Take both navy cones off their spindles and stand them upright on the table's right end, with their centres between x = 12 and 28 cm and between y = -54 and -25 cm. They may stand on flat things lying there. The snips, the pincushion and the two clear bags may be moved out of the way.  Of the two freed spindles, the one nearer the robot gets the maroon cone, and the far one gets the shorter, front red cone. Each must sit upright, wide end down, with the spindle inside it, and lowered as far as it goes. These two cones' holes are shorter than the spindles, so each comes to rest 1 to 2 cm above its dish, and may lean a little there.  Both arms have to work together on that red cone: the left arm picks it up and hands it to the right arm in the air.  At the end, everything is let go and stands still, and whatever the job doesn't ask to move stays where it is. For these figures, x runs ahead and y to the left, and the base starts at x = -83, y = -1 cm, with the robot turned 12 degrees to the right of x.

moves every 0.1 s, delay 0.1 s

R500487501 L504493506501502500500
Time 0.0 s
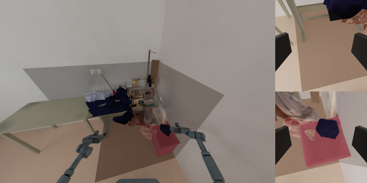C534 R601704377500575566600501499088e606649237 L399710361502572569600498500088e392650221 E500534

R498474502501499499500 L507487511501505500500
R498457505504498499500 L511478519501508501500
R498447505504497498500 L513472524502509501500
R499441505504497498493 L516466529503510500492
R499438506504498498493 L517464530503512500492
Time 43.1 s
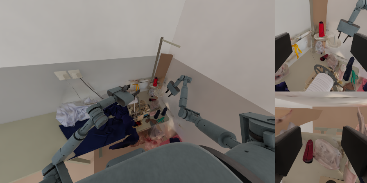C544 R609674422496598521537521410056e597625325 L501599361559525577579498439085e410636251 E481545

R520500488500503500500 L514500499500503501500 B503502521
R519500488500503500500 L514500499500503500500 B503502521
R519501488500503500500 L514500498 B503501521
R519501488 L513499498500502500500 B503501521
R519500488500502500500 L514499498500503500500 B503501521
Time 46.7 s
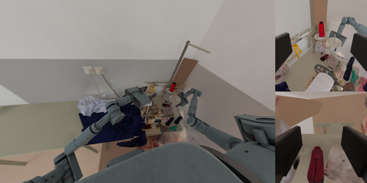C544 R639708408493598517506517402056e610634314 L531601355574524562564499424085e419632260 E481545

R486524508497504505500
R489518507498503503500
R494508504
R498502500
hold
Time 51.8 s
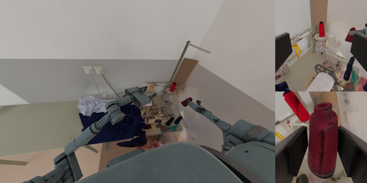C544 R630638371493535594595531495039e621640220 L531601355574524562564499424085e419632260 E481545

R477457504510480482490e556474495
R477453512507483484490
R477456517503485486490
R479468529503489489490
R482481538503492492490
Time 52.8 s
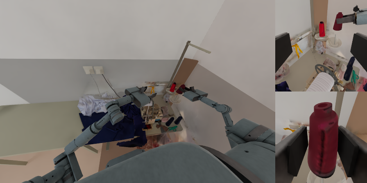C544 R613621392470529591595498532039e649634241 L531601355574524562565499424085e419632260 E481545

R500504501
hold
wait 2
R501509501
R501518502
R502527502
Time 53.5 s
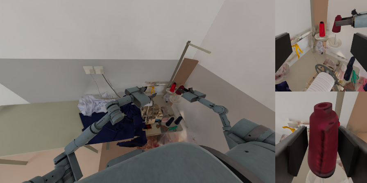C544 R613625393470529591595498531039e647635240 L531601355574524562564499424085e419632260 E481545

R502531501
R501533499
R501532499
R501525499
R501518499
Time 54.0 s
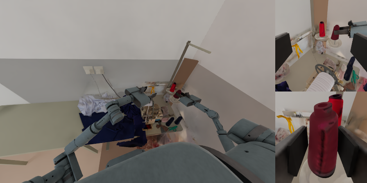C544 R614641393471529591595498531039e644636236 L531601355574524562564499424085e419632260 E481545

R501513500
R500512500
R500507499
R500502499
hold
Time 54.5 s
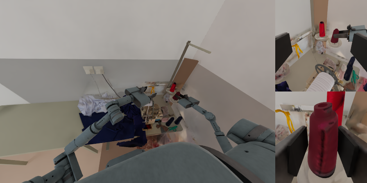C544 R614645393470529591595498531039e643636235 L531601355574524562564499424085e419632260 E481545

hold
R500500500499500501518
R500500500499500501518
R500500500500500500513
hold
hold
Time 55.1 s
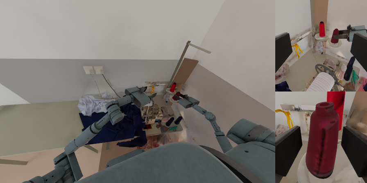C544 R614645393470529591595499531056e644636233 L531601355574524562564499424085e419632260 E481545

hold
R504497490
R507493479
R510489469500500500509
R512485463500500500509
R512483466
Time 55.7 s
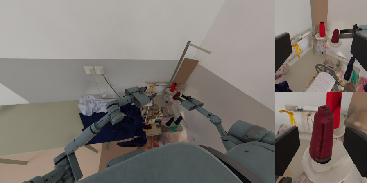C544 R618640382470529591595499532065e645631225 L531601355574524562564499424085e419632260 E481545

R510481471
R507484479
R505488484
R503494492
R501499498
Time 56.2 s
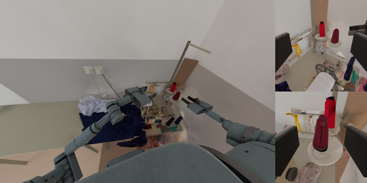C544 R621633372470529591595499531065e647624214 L531601355574524562564499423085e419632260 E481545

hold
hold
hold
hold
hold
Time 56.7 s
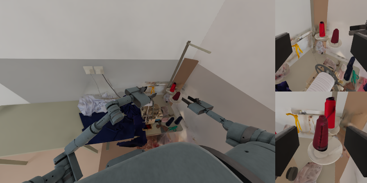C544 R621633372470529591595499531065e647623213 L531601355574524562564499424085e419632260 E481545

hold
hold
hold
hold
hold
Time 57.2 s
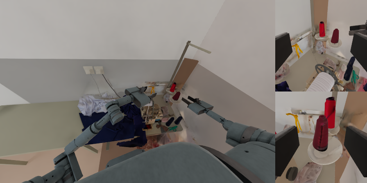C544 R621633372470529591595499531065e647623213 L531601355574524562564499424085e419632260 E481545

hold
hold
hold
hold
hold
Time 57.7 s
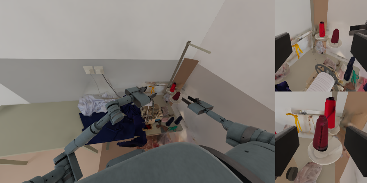C544 R621633372470529591595499531065e647623213 L531601355574524562564499424085e419632260 E481545

done
